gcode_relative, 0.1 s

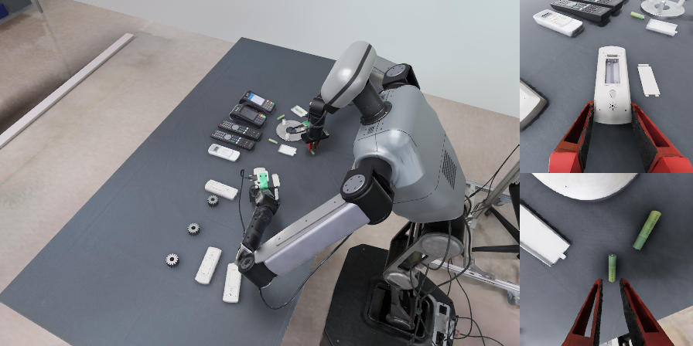R 255 -258 35, 0 0 -100, -69 -72 0, 21. L 370 26 13, 38 -67 -64, -87 -49 -1, 49. Camera 25 835 1167, 26 -59 -76, -91 -40 0

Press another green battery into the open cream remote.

T1 G91 G1 X-0.4 Y0.4 Z-4.4 A0.1 B0.0 C0.1 S21.0
T2 G91 G1 X0.0 Y0.0 Z0.0 A0.0 B0.0 C0.0 S5.1
